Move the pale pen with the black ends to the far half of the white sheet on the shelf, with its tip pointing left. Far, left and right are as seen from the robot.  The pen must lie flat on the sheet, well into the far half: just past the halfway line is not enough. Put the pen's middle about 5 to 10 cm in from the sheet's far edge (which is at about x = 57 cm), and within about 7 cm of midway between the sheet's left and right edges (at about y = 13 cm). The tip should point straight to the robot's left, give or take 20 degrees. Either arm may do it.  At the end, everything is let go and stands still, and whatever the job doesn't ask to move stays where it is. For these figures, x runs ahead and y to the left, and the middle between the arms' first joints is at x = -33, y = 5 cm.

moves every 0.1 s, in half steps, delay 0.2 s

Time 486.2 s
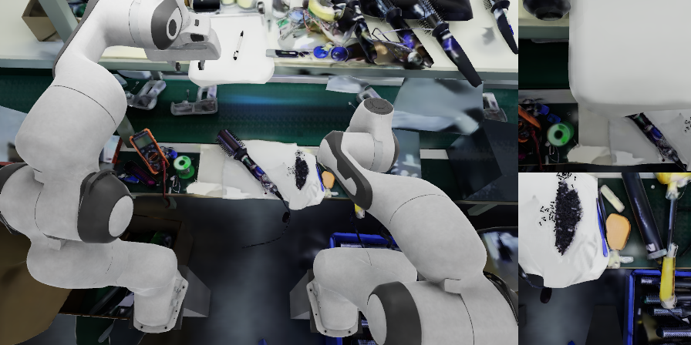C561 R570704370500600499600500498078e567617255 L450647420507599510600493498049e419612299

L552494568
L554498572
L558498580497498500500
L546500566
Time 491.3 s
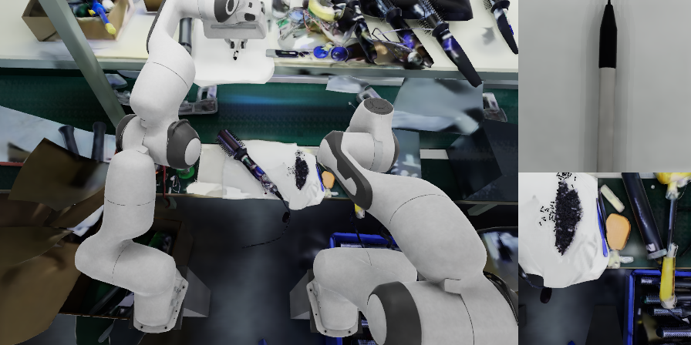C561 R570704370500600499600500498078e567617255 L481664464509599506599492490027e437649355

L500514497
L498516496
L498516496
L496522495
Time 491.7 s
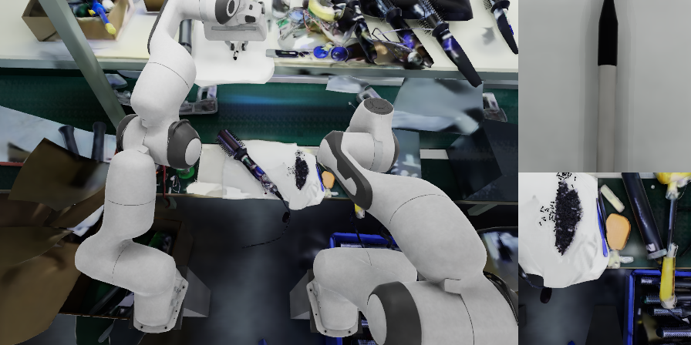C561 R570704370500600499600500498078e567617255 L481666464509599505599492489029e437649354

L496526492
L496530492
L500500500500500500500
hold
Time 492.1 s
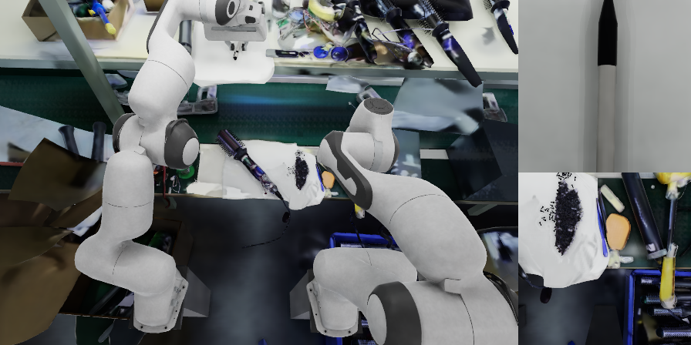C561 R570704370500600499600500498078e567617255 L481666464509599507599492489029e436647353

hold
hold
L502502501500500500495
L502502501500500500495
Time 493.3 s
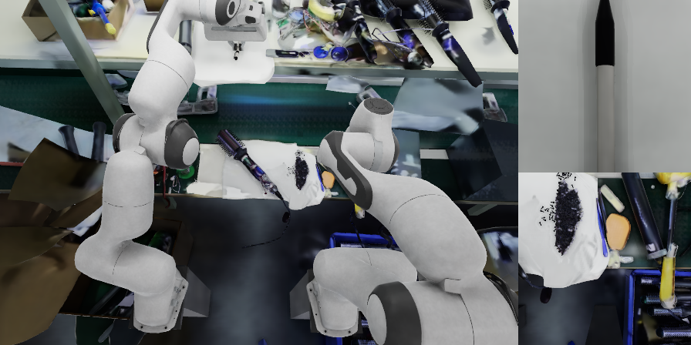C561 R570704370500600499600500498078e567617255 L481666464509599506599492489008e436647353

L500500500500500500495
L500500500500500500506
hold
hold
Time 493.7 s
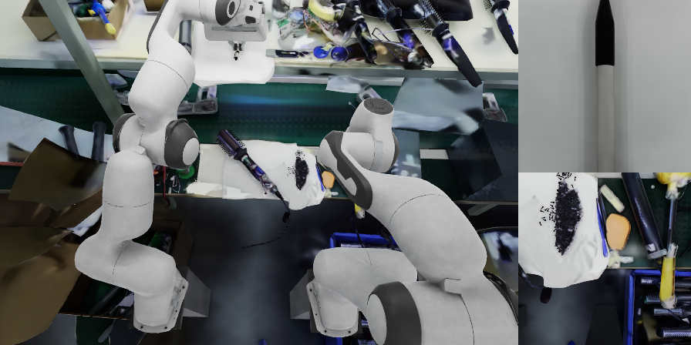C561 R570704370500600499600500498078e567617255 L481666464509599506599492489008e436647353

hold
L495480504507494497500
L491458509511488495500
L486452512512474497500
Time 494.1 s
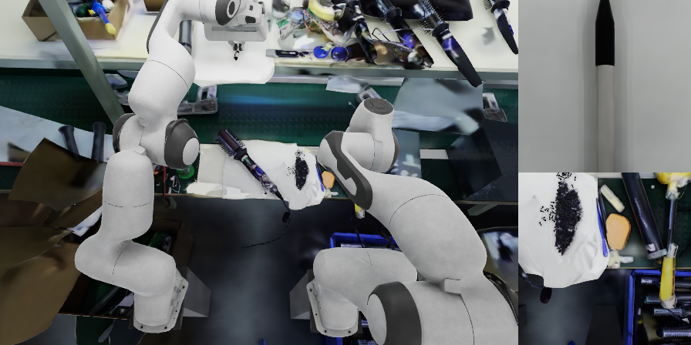C561 R570704370500600499600500498078e567617255 L481665464509599507599492489008e436647353

L479450515512462497500
L479458519512454497500
L478468524514450498500
L480476528512448497500
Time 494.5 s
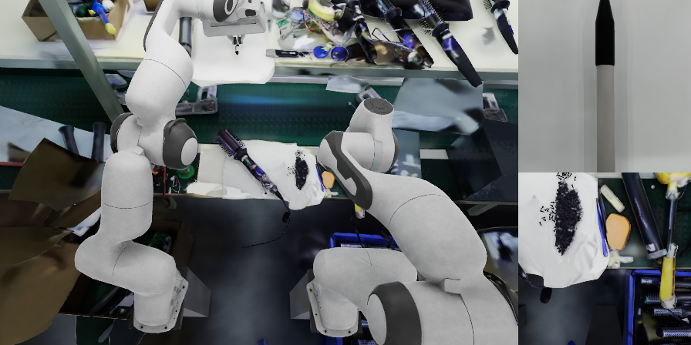C561 R570704370500600499600500498078e567617255 L480659466510598515599489505008e435645352

L481482526512446497500
L485484524511446495500
L485486524511448495500
L485486524511448495500
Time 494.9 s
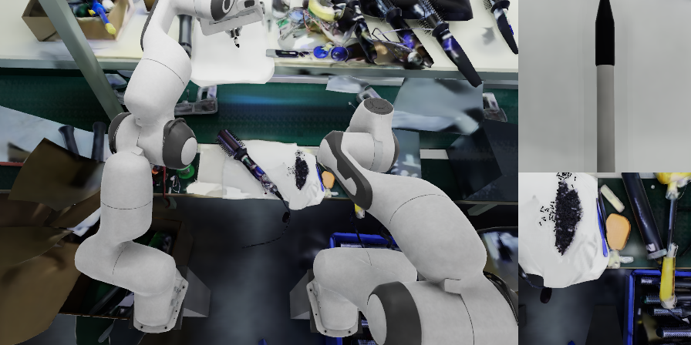C561 R570704370500600499600500498078e567617255 L478656471509597523594484531008e435645352

L485488524512448494500
L486490527512448494500
L486492527511448491500
L486494527511448491500
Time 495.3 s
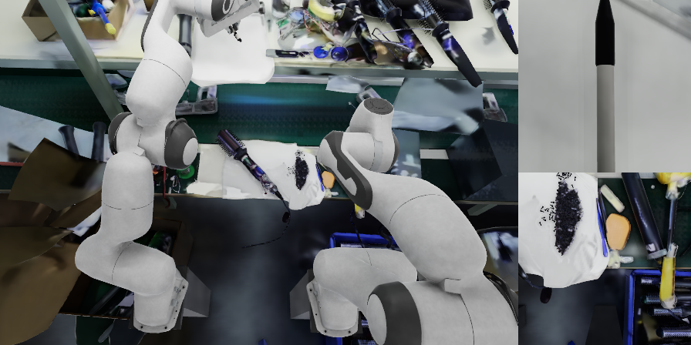C561 R570704370500600499600500498078e567617255 L476655474507595529584478550008e435645352

L487496528513448489500
L489498532513448489500
L491498533514448488500
L491500536515450486500
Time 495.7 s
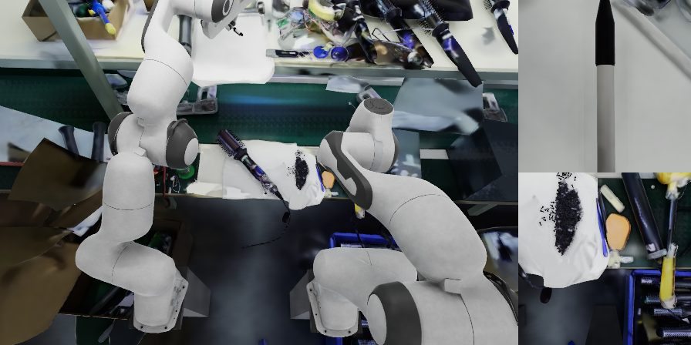C561 R570704370500600499600500498078e567617255 L475654478505593536566470569008e436645352

L492502539516450485500
L492504541516450485500
L492506541516452485500
L495508541516454485500
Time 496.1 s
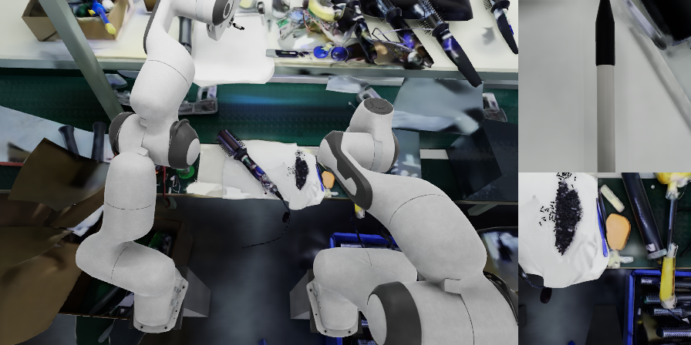C561 R570704370500600499600500498078e567617255 L473654483504590542543460581008e436646353

L495510541516456485500
L497516538515466489500
L499518532512476494500
L501520526510484497500
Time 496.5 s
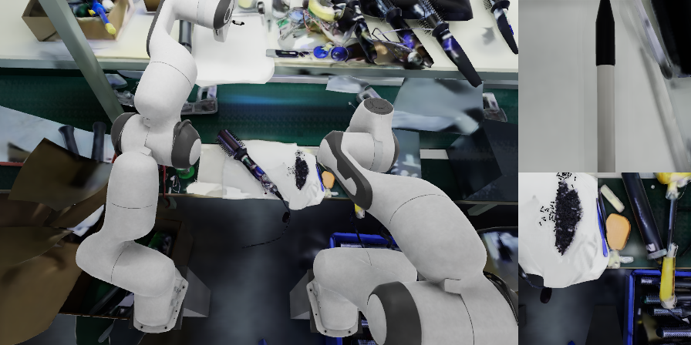C561 R570704370500600499600500498078e567617255 L472656489502587549519452586008e436648354

L501512518506490499500
L502510514504494501500
L502508511505496504500
L503508512505498504500
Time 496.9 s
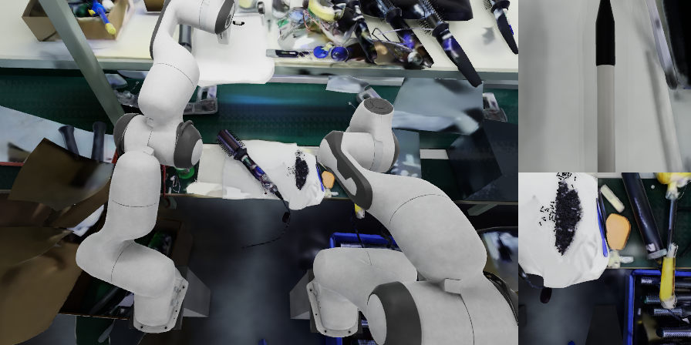C561 R570704370500600499600500498078e567617255 L472660492501586551511449585008e437650355

L502508511
L503510510
L503510510
L503506510
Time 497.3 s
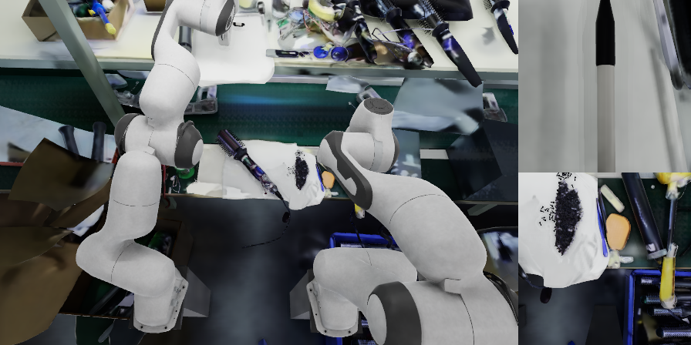C561 R570704370500600499600500498078e567617255 L472662493501586551510449585008e437651356

L503502507
L501498506
L501496506
L501494506
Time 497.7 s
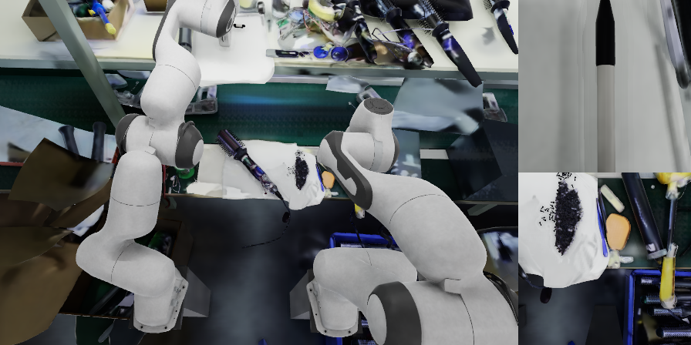C561 R570704370500600499600500498078e567617255 L472663493501586551510449585008e437652356

L501496506
L502496504
L502496504
L502498504
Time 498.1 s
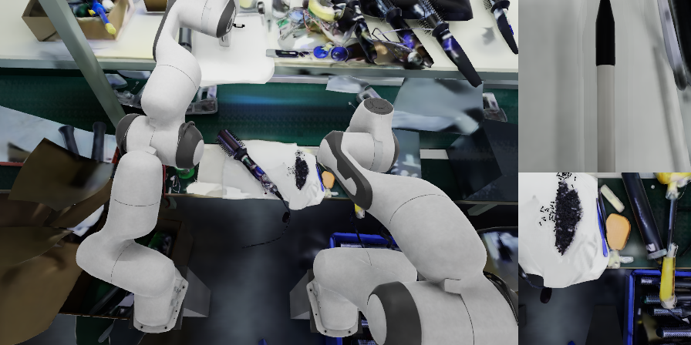C561 R570704370500600499600500498078e567617255 L472663494500585552510448585008e437652356

hold
hold
hold
hold
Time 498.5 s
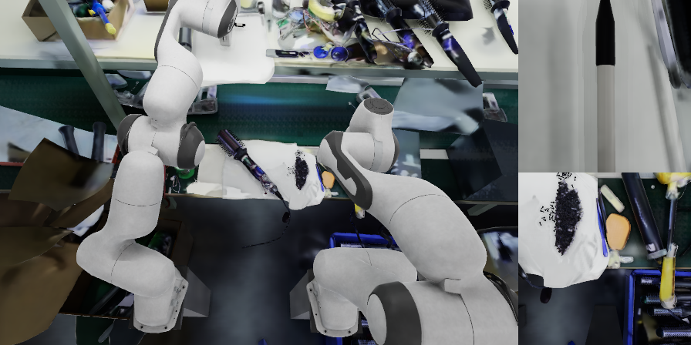C561 R570704370500600499600500498078e567617255 L472663494499585553511447584008e438652357

hold
hold
hold
L498500496498500499514
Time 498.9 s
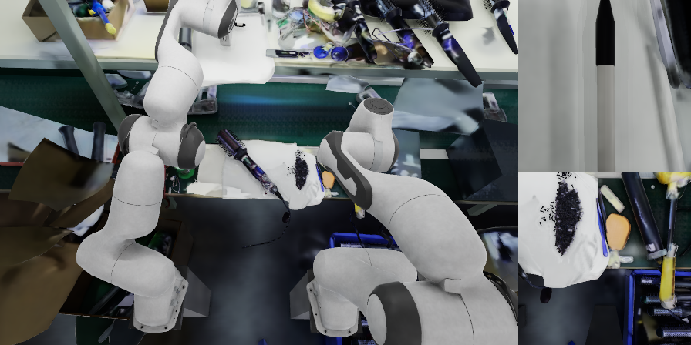C561 R570704370500600499600500498078e567617255 L472663494499585553511447584008e438653357

L498500496498500499509
L498500496498500499505
hold
hold
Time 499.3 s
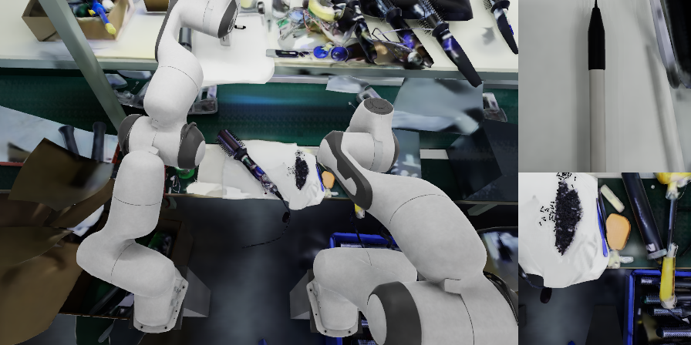C561 R570704370500600499600500498078e567617255 L472663494499585553511447584016e438653357

hold
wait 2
L501498496498500499509
L499494494498500499509
L500476483498500499506
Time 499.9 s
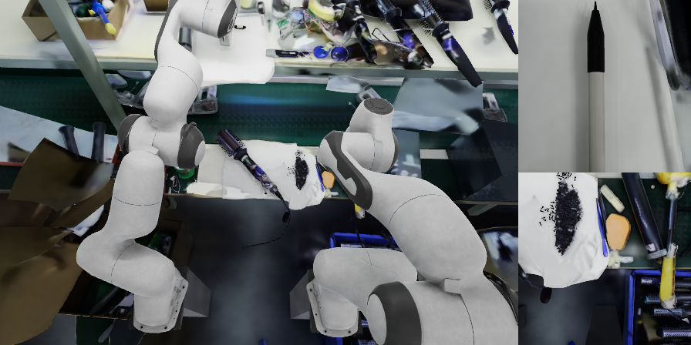C561 R570704370500600499600500498078e567617255 L472663494499585553510447584017e438653357

L501458471
L500434453497500500506
L501416437497500500506
L502402425497500500526
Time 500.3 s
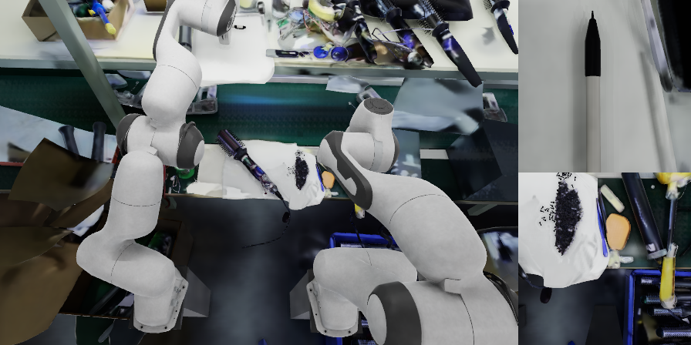C561 R570704370500600499600500498078e567617255 L472659493499584554510447584023e437651355

L503398418499500502523
L498402417498500503522
L497410419496500502510
L495444442495500504507
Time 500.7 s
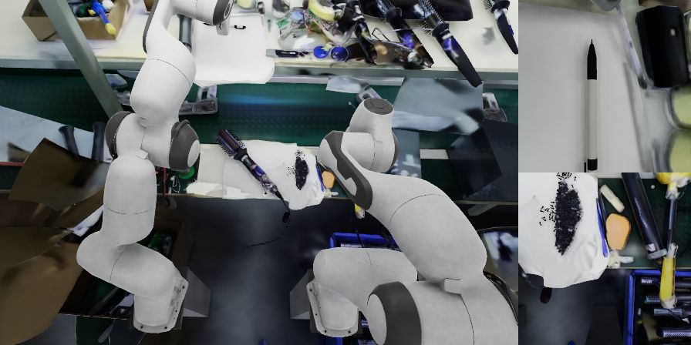C561 R570704370500600499600500498078e567617255 L472644484500584554510446583051e436641349

L496474465
L498498486
L502510497
L503512500
